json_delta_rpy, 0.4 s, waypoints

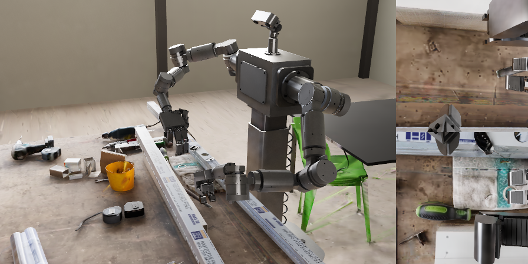R 348 -202 89, -26 -20 -95, -50 -81 31, 91, tips -59 -43 148, -87 -147 147, -64 -167 144, -6 -90 63. L 360 302 49, -27 34 -90, 46 -78 -43, 93, tips -60 64 141, -78 164 130, -62 200 127, -11 105 33. Camera 943 1678 861, -32 -88 -34, -94 34 0

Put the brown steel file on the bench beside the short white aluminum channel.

{"right": {"position": {"x": -0.1, "y": 0.1, "z": -0.1}, "grip": 0.75, "thumb": {"thumb_x": 0.1, "thumb_y": -0.7, "thumb_z": -0.3}, "index": {"index_x": 0.1, "index_y": 0.2, "index_z": 0.0}, "middle": {"middle_x": 0.2, "middle_y": 0.3, "middle_z": 0.0}, "ring": {"ring_x": -0.1, "ring_y": 0.1, "ring_z": -0.5}}, "left": {"position": {"x": 1.4, "y": -15.1, "z": 8.1}, "rotation": {"roll": 0.1, "pitch": -0.1, "yaw": 0.2}, "grip": 0.73, "thumb": {"thumb_x": -0.1, "thumb_y": 0.4, "thumb_z": -0.1}, "index": {"index_x": -0.2, "index_y": 0.4, "index_z": 0.0}}}
